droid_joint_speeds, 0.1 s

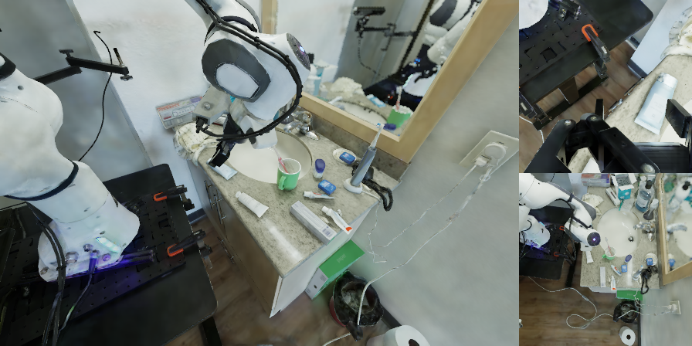R joints -6 -4 -8 -143 20 109 12, 331 4 155, -38 44 -81, 65 75 11, 69. Camera 209 -441 518, 37 61 -70, 86 -50 1

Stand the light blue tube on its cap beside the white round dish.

[-0.04, 0.70, 0.04, 0.21, 0.82, 0.04, 0.25, 0.21]
